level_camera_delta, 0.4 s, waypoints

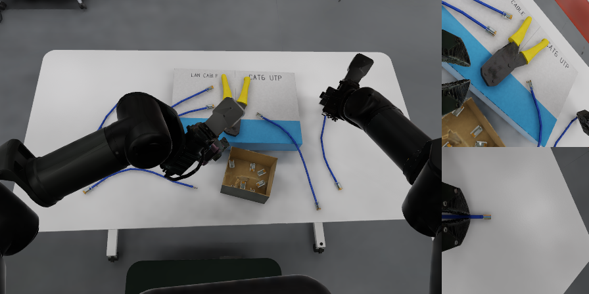R 407 848 529, 28 84 47, 85 0 -52, 4. L 42 746 356, 31 80 52, 69 19 -70, 20. Camera 862, 6 92 40, 100 -6 0

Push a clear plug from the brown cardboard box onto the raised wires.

R471404493500450482496 L569510406487450485501
